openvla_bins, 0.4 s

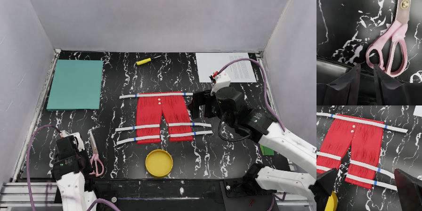R 163 -9 856, -37 -43 82, 93 -21 31, 91. L -288 250 906, -15 14 98, 94 -30 19, 21. Camera 945, 2 -53 -85

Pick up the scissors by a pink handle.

128 128 128 128 128 128 254 128 134 136 130 125 126 58
